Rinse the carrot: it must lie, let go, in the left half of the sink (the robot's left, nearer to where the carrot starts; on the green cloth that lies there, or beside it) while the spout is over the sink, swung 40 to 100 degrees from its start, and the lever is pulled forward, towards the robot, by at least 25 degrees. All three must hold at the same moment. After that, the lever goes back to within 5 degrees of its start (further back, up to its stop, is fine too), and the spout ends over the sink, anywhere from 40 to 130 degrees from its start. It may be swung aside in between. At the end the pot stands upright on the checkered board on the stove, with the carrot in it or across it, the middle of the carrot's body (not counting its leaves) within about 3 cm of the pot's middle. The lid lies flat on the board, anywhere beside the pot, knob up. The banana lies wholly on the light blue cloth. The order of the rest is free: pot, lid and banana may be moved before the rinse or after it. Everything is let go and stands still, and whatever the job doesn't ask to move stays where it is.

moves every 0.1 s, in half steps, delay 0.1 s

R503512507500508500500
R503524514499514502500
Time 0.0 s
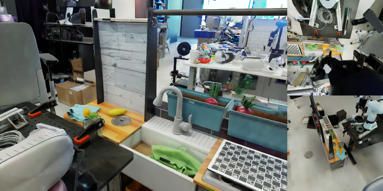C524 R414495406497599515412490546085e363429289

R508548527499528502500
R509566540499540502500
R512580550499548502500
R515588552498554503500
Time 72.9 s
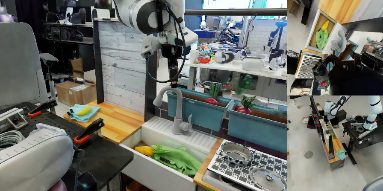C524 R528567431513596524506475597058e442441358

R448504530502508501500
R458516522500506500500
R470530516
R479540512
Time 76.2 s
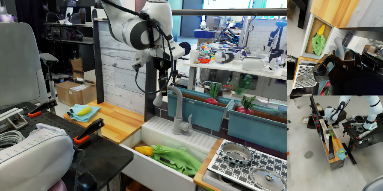C524 R522579439513596524511475596058e445447364

R497496501
R497496501
R497496493501492498493
R496496485499486497493
R495498472497474493491
R494498462496464492500
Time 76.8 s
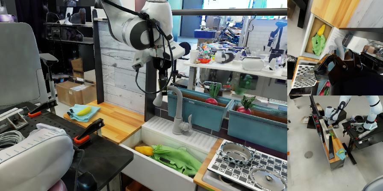C524 R522579439513596524508474596051e445447363

R497498454493454488500
R500498451493450488500
R505498450493446485500
R509498448493446485500
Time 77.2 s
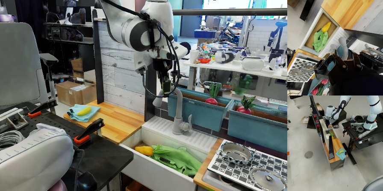C524 R522579432513596524483478596047e446445358

R514498451493448485500
R517498458493452488500
R517498465495458489500
R515498474496466492500
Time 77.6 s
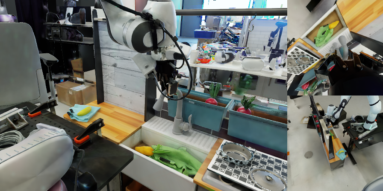C524 R524579426513596524462482591047e448444353

R516500480497470493500
R516502484496474495500
R515502486496476495500
R515504486495478497500
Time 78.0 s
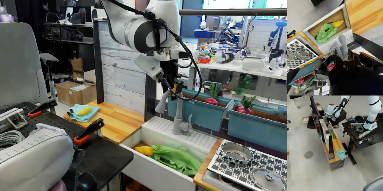C524 R526578423514596525449485585047e449444350

R515506486497478498500
R511508491497484498500
R508508491497488501500
R505510496499492502500
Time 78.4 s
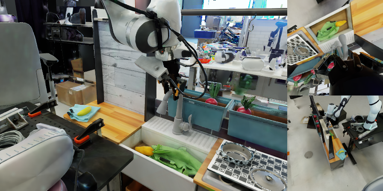C524 R527577422514596525443487581047e449444349

R504510498498494503500
R504510498
R504512498
R506510499
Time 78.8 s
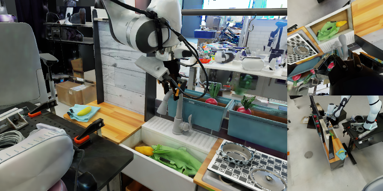C524 R527578421514596525441488580047e449444348

R507508500
R508506503
R508504503
R507502505
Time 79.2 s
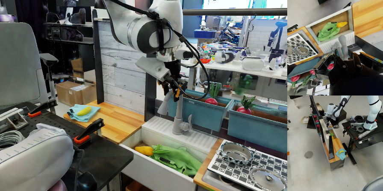C524 R527579421512596524440488579047e450445348

R502500504
hold
hold
hold
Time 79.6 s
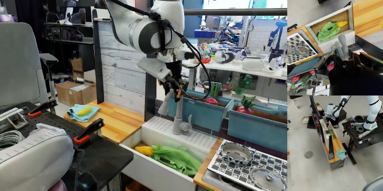C524 R528579421512596524441487579047e450445348

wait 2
R492478497502506501500
R487456494502510501500
R493436478504506498500
R498420460505502496500
R515436435507488493493
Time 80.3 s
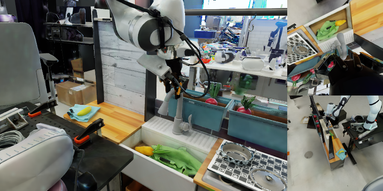C524 R529575422513595527442485580047e450444347

R530458417509474487493
R529482423506474487495
R537506436509470484500
R542522456512464482500
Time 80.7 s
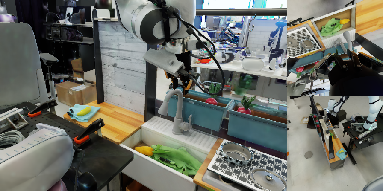C524 R535568411515594532433486573040e450442336

R548544487519456484494
R559562506522454489494
R562578530525456493493
R558588547522458496500
